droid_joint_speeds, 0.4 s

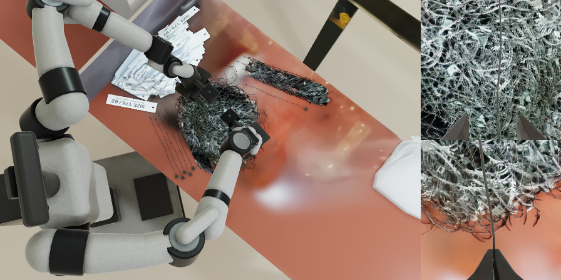R joints -80 8 -89 -71 11 26 -62, 475 31 115, 0 -1 -100, 89 45 -1, 1. L joints -41 86 -57 -128 44 26 -25, 380 196 133, 29 -49 -82, -86 -51 0, 30. Camera 312 -140 1368, 5 17 -98, 97 -23 0

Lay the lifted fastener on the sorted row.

[0.00, 0.00, 0.00, 0.00, 0.00, 0.00, 0.00, 1.00, 0.07, -0.21, -0.01, 0.07, -0.06, 0.07, 0.12, 0.82]
